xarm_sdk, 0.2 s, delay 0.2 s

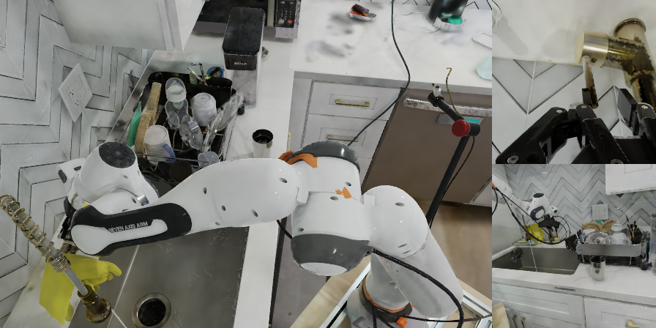R 657 476 135, 43 41 -80, -69 72 1, 34. Camera 13 501 931, 44 -47 -76, -73 -69 0
arm.set_servo_cartesian([656.9, 475.5, 135.4, 179.5, 36.4, -136.6])
arm.set_gripper_position(324)

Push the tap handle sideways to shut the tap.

arm.set_servo_cartesian([654.8, 479.9, 135.4, 180.1, 36.7, -136.8])
arm.set_gripper_position(319)
